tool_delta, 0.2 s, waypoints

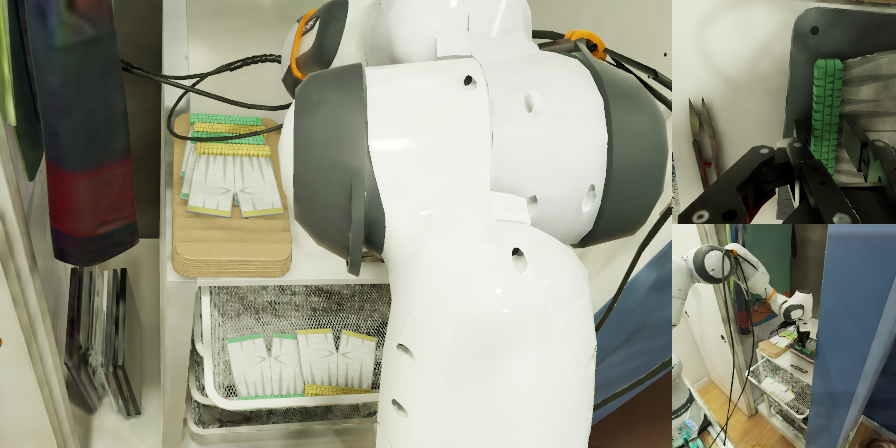R 200 824 673, 0 100 0, -18 0 98, 33. Camera 885, 17 81 57, 98 -20 0

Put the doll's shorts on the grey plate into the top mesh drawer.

R499499499501500500467
